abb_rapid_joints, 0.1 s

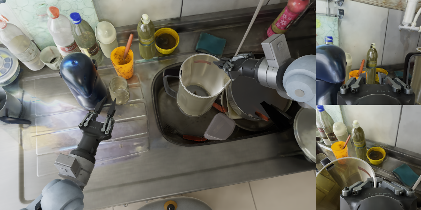R joints -95 -28 76 111 125 -41 13, 547 -180 393, 58 39 -72, 48 -87 -8, 6. L joints 116 1 -72 -140 -87 -3 -24, 484 151 371, 88 -44 -18, -44 -90 7, 29. Camera 195 53 1112, 32 -5 -95, -16 -99 0
T_ROB_R: MoveAbsJ [-95.5,-27.7,75.9,110.9,125.4,-41.1,12.6], vmax, fine, tool0;
T_ROB_R: g_MoveTo 6.1;
T_ROB_L: MoveAbsJ [116.4,1.0,-72.0,-139.7,-87.0,-3.1,-24.3], vmax, fine, tool0;
T_ROB_L: g_MoveTo 28.8;

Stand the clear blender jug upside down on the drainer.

T_ROB_R: MoveAbsJ [-87.2,-30.4,69.6,113.2,133.8,-37.8,19.0], vmax, fine, tool0;
T_ROB_R: g_MoveTo 0.0;
T_ROB_L: MoveAbsJ [121.2,13.4,-69.9,-138.0,-85.6,-16.2,-30.9], vmax, fine, tool0;
T_ROB_L: g_MoveTo 28.4;
